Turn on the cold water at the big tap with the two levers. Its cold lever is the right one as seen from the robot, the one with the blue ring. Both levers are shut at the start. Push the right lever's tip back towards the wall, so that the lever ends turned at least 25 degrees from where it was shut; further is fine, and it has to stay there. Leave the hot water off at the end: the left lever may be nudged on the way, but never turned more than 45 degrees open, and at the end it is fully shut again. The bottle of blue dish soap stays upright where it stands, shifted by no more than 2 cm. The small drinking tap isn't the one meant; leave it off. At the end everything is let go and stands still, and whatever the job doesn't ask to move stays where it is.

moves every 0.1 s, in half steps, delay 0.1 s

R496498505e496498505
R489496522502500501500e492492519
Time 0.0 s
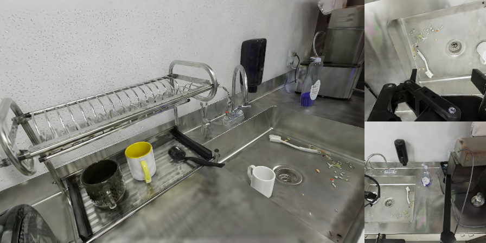C527 R655542379497597524410508458088e701450257

R474490546506500502500e481482540
R458486578509498504500e468472568
R438484610513498507500e453462599
R417488635514496508500e436458629
R398498658516496509500e422460656
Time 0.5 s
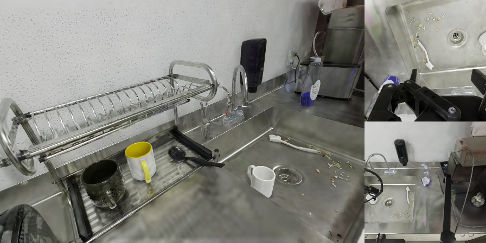C527 R651540389495595530410508458088e698447264

R381512675516494509500e410468679
R366526689517494510500e399484698
R354544698518494513500e391502710
R346562700519494514500e384524715
R342580695518494516500e383548714
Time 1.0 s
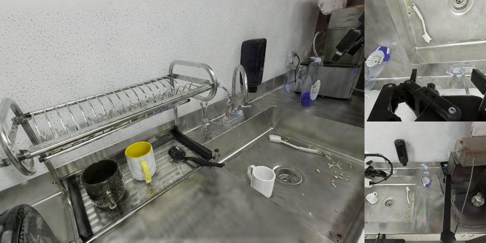C527 R631541418487590542411508455088e684443291

R343598687520494517500e385572708
R348610674519496518500e388592696
R352620657520496520500e395610680
R363624638520498520500e401622661
R375624619518498520500e412628639
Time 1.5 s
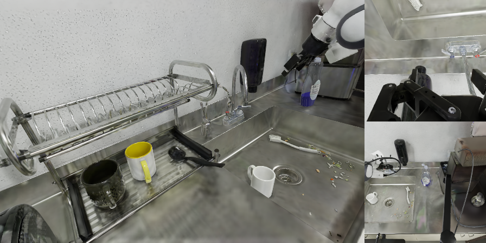C527 R606559447476582553413505452088e666454324

R391618599516500519500e423628617
R406606583516500516500e435622596
R425588567515498513500e448608576
R441568554513500512500e462590556
R459544540509500509500e473564537
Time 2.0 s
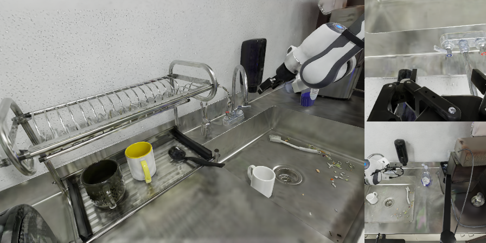C527 R589580460468574559413501451088e654473343

R472520529505500506500e485540521
R480502518
R486492512
R491492509
R493494507
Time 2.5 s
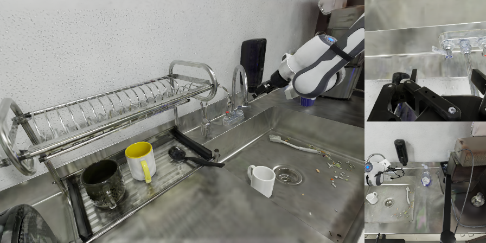C527 R586585463466572561413501451088e651480347

R494496505
R496498505
R498500503
hold
hold
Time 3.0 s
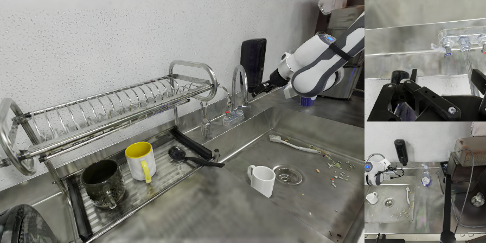C527 R585584464466571561413500451088e651480347

hold
hold
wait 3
R498520503501500498460
R495540506501500498460
R493566510501500498460
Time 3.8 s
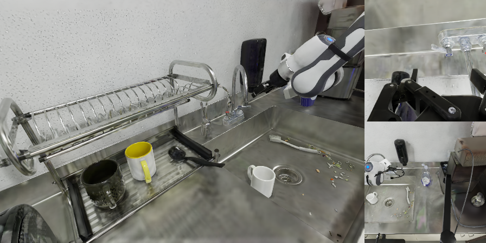C527 R585584464466571561413499451086e651481347

R489582515503500500460
R487588518503500500460
R485586521503500500460
R481572526503500500460
R481560530504498501460
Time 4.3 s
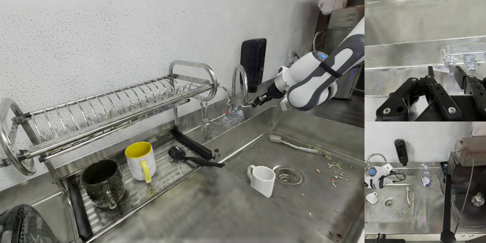C527 R584599465466572560412499452035e649491352

R478544541504498501469
R475534548504498501478
R473522557503500500487
R474516560
R479508546
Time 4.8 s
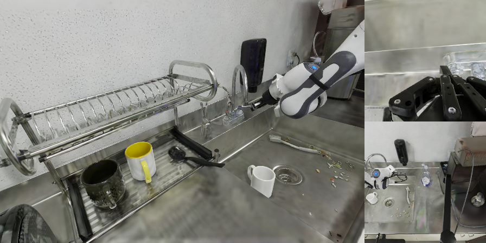C527 R581607472466571562412499452000e647502355

R481506543
R485504538
R485502538
R488500533
R489500529
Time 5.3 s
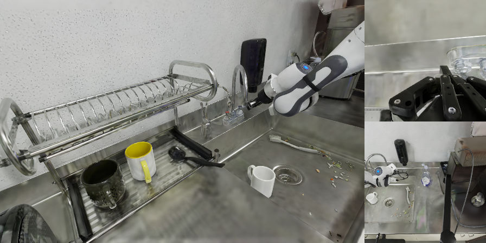C527 R579608478466571562412499452000e646509357

R488500526
R488500526
R488500526
R488500526
R489500522
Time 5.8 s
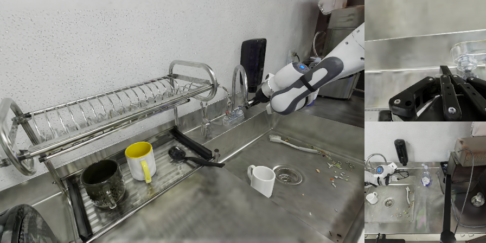C527 R578608482466571562412499452000e647513358

R491498516
R492496511
R491494509
R493494507
R492492504
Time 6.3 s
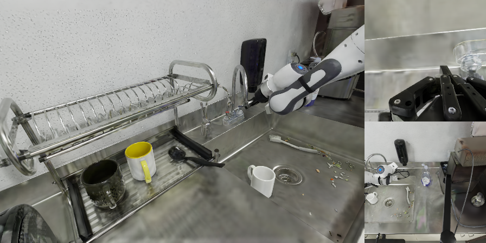C527 R578609483466571562412499452000e647515358

R492492504
R493492503
R493492503
R494492501
R501486491
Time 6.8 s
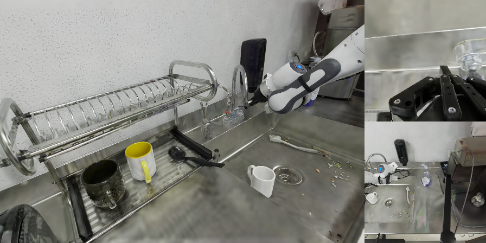C527 R577609484466572561412500452000e647515358

R508478479
R518460461
R528448441
R539436415497500498540
R550430396492500497540
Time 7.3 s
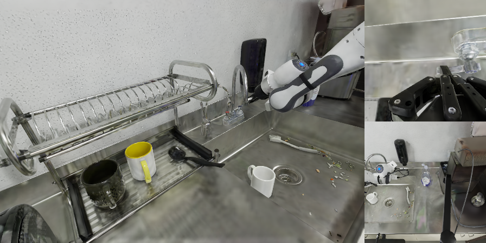C527 R577602483464568564413500451001e647510357

R559426380491500496540
R566422370491502496540
R569426367491502496540
R567432366489502495540
R560458390489504495540
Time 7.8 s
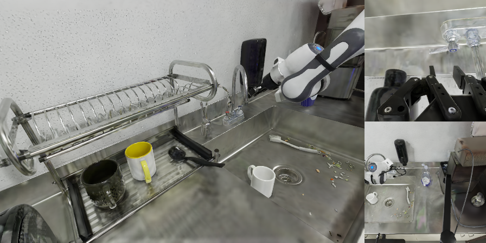C527 R580588473463567564413500450036e649491352

R552482417491504496540
R546502440492506497534
R542514456492506497526
R537518465495506496517
R534514470495506496509
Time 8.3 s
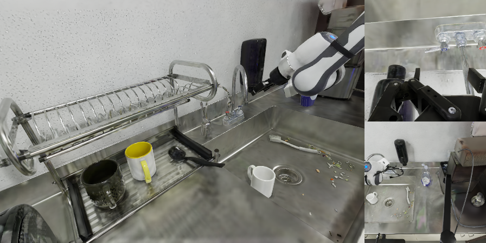C527 R583581463463569562414500449079e652479346

R529512474496506499500
R522512476496504499500
R513512482
R508510489
R501508496
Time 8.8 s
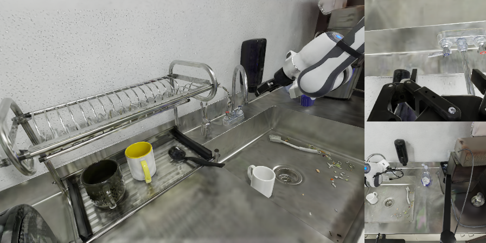C527 R587582460465571562413500451088e652477344

R497504500
R496502505
R496500505
R498500506
R498500506
R496500505
R496500505
R496500505
R496502505
R496502505
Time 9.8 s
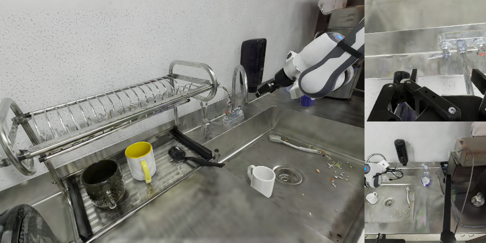C527 R588582459466571562413500451088e652476344

R498504503
R498504503
R499504502
R499504502
R499504502
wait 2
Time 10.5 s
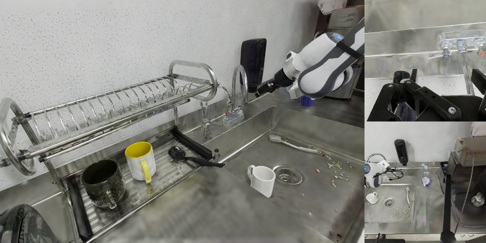C527 R587582459465571562413500451088e652477344

hold
hold
hold
hold
hold
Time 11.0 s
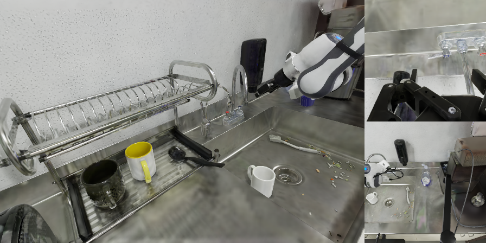C527 R587583460465571562413500451088e652477344

hold
hold
hold
hold
hold
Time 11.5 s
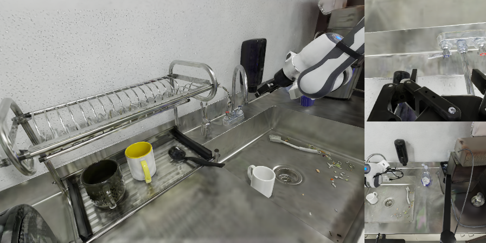C527 R587583460465571562413500451088e652477344

hold
hold
hold
hold
hold
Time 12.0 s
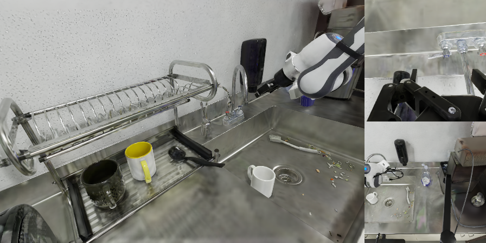C527 R587583460465571562413500451088e652477344

done
